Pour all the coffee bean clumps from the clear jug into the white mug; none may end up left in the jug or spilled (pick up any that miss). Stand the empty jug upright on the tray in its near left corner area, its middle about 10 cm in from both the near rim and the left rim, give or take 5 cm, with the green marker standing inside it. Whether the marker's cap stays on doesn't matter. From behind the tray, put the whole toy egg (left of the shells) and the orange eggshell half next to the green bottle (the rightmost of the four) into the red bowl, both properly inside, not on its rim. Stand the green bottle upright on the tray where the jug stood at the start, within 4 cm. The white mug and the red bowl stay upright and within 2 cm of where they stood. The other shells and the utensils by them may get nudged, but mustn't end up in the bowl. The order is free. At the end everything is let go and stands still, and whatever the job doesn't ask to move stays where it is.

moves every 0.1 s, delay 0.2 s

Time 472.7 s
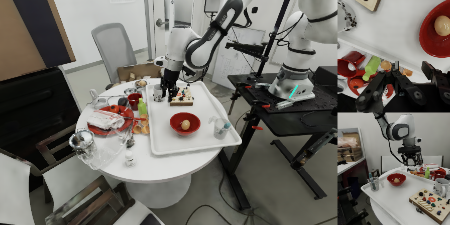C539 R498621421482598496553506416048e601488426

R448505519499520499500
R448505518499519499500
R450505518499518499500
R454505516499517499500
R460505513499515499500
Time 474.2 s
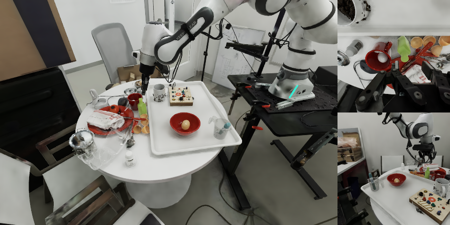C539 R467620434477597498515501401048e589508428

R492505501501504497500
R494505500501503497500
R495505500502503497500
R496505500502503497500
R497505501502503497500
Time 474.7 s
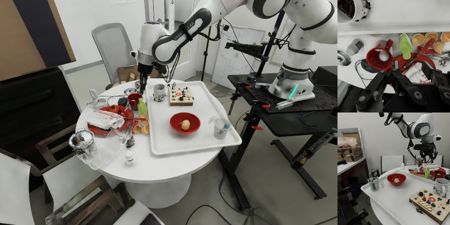C539 R464620435477597497512500401048e588510429

R496503501502502498500
R495501500
R496499499
R498498499
hold
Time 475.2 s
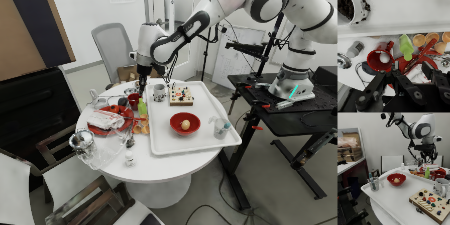C539 R463621435480598499510501400048e587513429

R501499501
R502499502
R502499502
R502500502
R502500501
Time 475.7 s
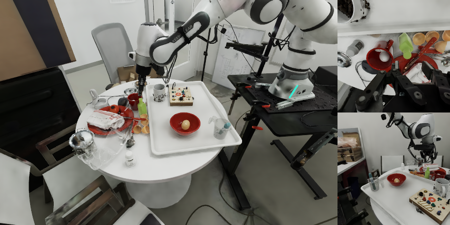C539 R463621435479598500510502401048e587513428

R502500501
R502500500
R502500500
R500508499499500501500
R497517498
R495524497
R493528497499500503500
R490527496499500504500
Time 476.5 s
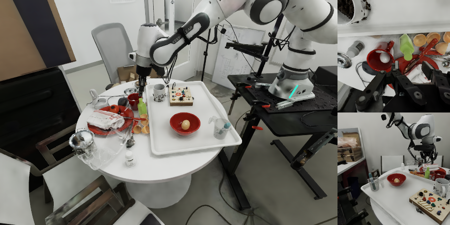C539 R464623435480598500510502401048e586514428

R488526496499500504500
R487524496498500504500
R487522496498500504500
R487516497498500504500
R487509497498500504500
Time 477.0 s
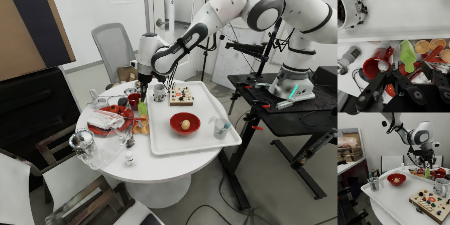C539 R465633435481598501511503401048e585520428

R487504497498500504460
R487501496497501504460
R488501496497501504460
R489501497497500504463
R491502498498500504472
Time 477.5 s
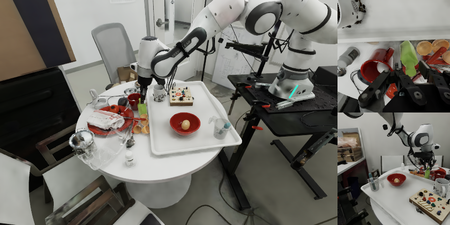C539 R464635435481598501511503401032e584522428

R494502498499500503480
R497502498499500501481
R500502498499500500481
R501502498499500500481
R501502498
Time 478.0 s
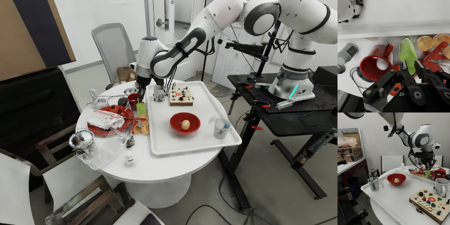C539 R461635434478597500510502401018e584524429

R502502499
R502502499
R502502499
R503491499
R505480499
R507463499
R509446500
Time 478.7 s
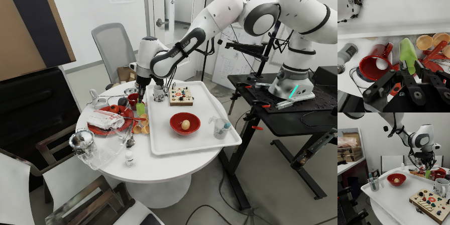C539 R461635434477597499509501400018e584522429

R512440500
R517441502
R520457503501499496490
R521472505502499496490
R520483506502500496490
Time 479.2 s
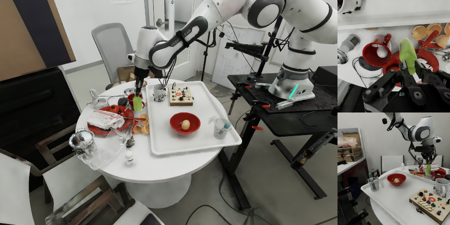C539 R459620433474597497510500400018e586516429

R519489506503500496490
R516490505503500496490
R514488505503500497490
R513488504502500497490
R511491504501500497490
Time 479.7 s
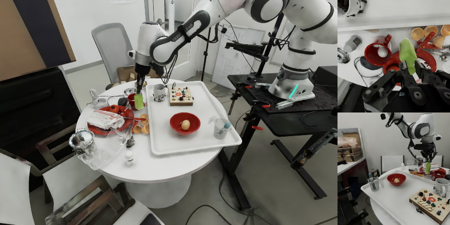C539 R461618433475597498510501401018e587512428

R509496504
R505500503
R502503502
R499504500
R497503499
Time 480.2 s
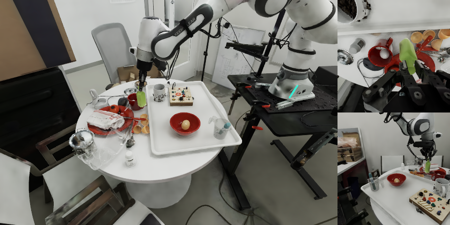C539 R464615434478598499510501400018e589508428

R496501499
R496501499
R496501499
R496501499
R496501499
R496501499
R496501499
R511502499
R526504499
R528504499
R541502499
R549498498
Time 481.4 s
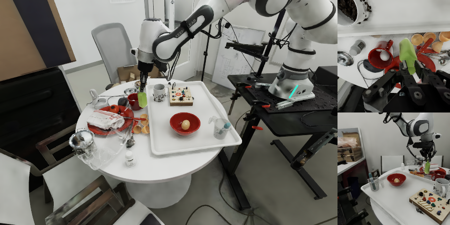C539 R467618434478598500510502401018e590506427

R558497498
R551495498
R555495497
R557496497
R562497497
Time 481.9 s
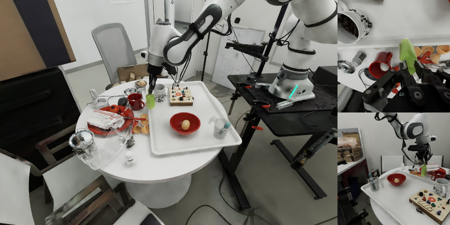C539 R478620434478598501510503401018e594499425

R553496497
R554497497
R555498497
R559500497
R554511498
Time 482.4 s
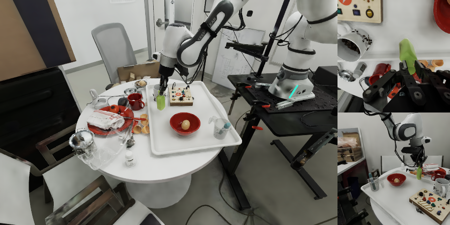C539 R493621434479598501510503401018e599490425

R546520498
R532524499
R521525501
R511521504
R506518505
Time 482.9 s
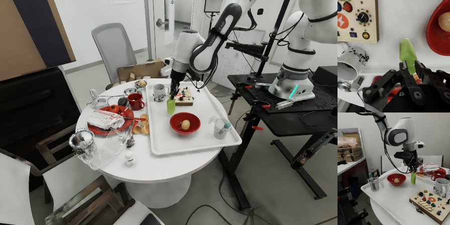C539 R508629432479598500511502401018e602487426

R504512505
R502507504
R501502503
R501500503
R501501503499501502525
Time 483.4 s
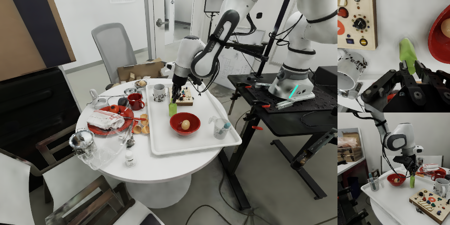C539 R509633432479598500511502401018e600489426

R501501503499501502525
R502501503500500501525
R503501503500500501518
R503500501500500500510e500498505
R503500500
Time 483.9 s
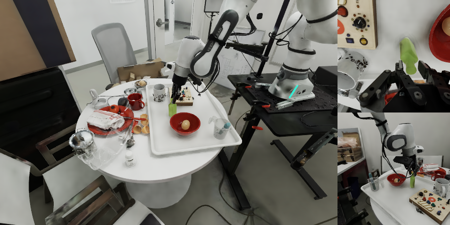C539 R508634433478598499510501401038e600489427

R502499500
R502499501
R501498500
R501498500
R501498499
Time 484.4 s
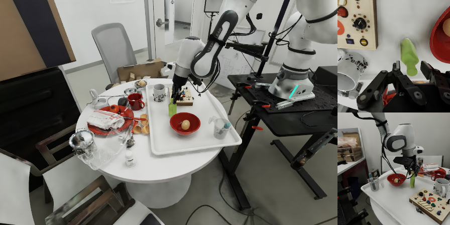C539 R509634433478597499511501401044e599489428

R501498499
R501498500
R501480500
R501463500
R487460498500499500500
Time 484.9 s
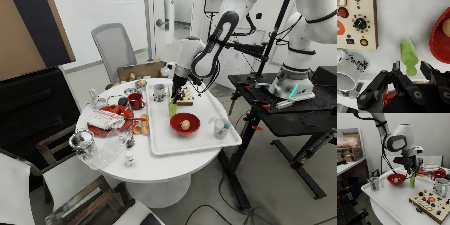C539 R509634433478597499510502401044e600488428

R477464496500498499500
R470473494501497498500
R460487492501496497500
R453498492502495497500
R447507492502495497500
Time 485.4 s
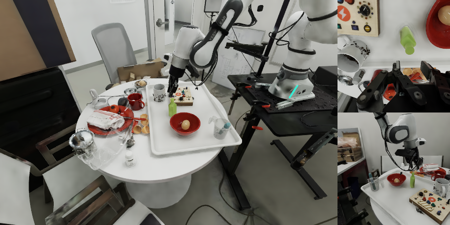C539 R501620432476597498512501401044e603485428

R455513494502496498500
R453519494502496498486
R451523494502496498486
R446524494502495497489
R454521495502496497500
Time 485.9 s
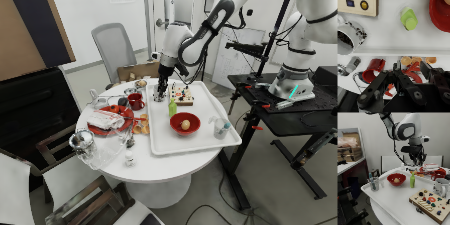C539 R489620429476597498517502401037e598491427

R456529495502495498500
R459534494502495498500
R461537493502495498500
R464537492501495498500
R471530492500496498500
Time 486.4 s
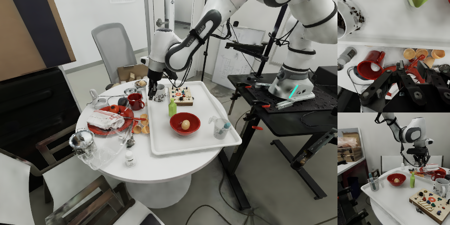C539 R476626429477597498521503402030e591503427

R475526491500496499500
R479522491500496499500
R481520491500496498500
R484518491500496498500
R485517492500496498500
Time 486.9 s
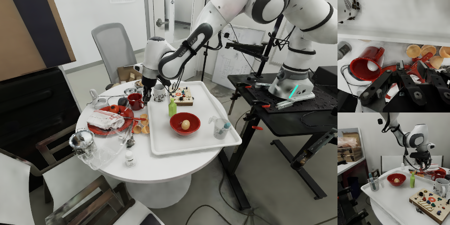C539 R468634428477597499523504403030e586515428

R487517492500496498500
R488517492500496498500
R488517491500496498500
R490515491500497498500
R492513491500497498500
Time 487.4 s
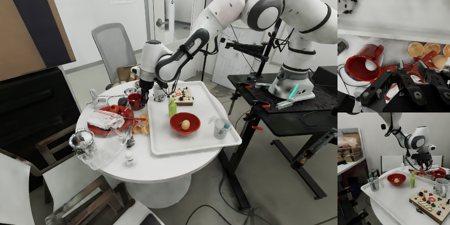C539 R465638428477597498524504403030e585521428

R494510491500497498500
R496509492500497498500
R496508492500497498500
R497508492500497498500
R496506493
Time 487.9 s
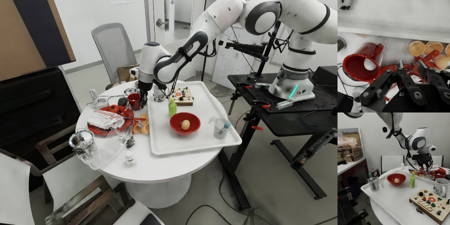C539 R464639428477597498525504403030e584524428

R494502494
R494498496
R496496498
R498496499
R500498500
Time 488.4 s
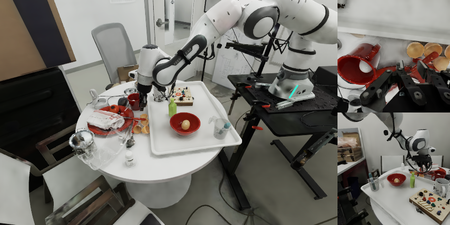C539 R463642426479598498526504404030e583527428

R502499501
R502500501
R502500501
R502500501
R502500501
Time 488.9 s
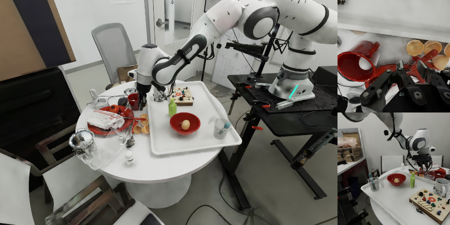C539 R462641426478598498528504404030e583528428

R502500501
R502500501
R502500501
R502500501
R502499501
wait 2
R500498500
R500498499
R500498499
R502506501499504501494
R505515502499507501494
R505522502498509501495
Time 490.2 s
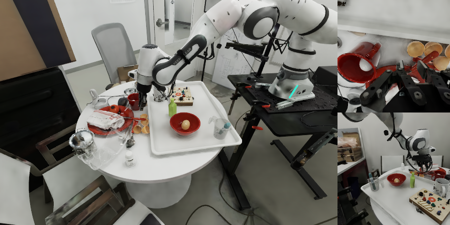C539 R463641426479598498527504404029e583528428

R503525502499509501500
R499526500499507502500
R496527499499506503500
R494528498500505503500
R492528498500504503500
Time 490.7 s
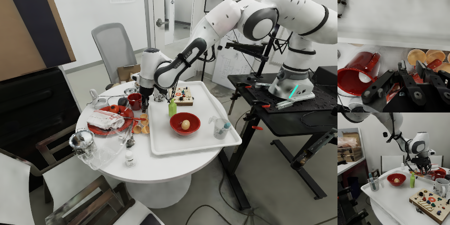C539 R466647427481598498522503403024e583529428

R490521497499503503500
R488514496499503503500
R487509496499503504476
R487506497499503504476
R488506497499503503479
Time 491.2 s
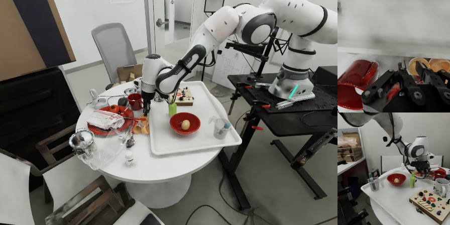C539 R467653428481598499522503402021e583533428

R489506497499503503487
R491506498499503502495
R494507499
R496506499
R499506500
